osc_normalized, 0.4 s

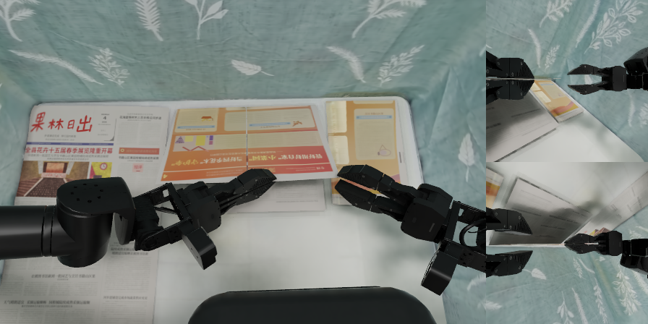R 285 -175 156, 52 77 -37, 55 3 83, 29. L 298 -26 146, 41 -88 -25, -53 -1 -85, 1. Camera 156 29 761, 28 -1 -96, -5 -100 0

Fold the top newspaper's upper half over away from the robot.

[-0.104, -0.215, 0.059, -0.014, 0.001, 0.003, 0.04, -0.001, 0.000, 0.216, -0.002, 0.217, -0.006, 1.00]
